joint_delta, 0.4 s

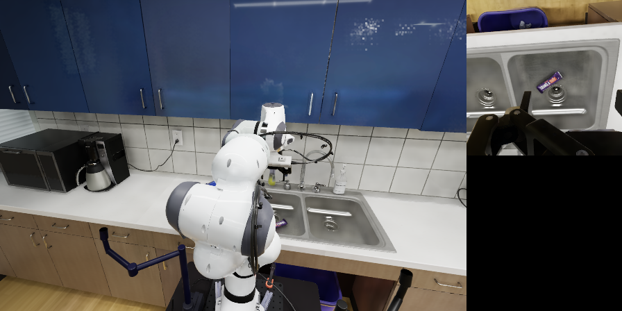R joints -5 -53 -7 -149 -7 109 -7, 321 -86 581, 21 -6 -97, 6 100 -5, 88. Camera -556 -90 1069, 90 18 -40, 20 -98 0

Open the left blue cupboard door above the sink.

R494514495536496539504457
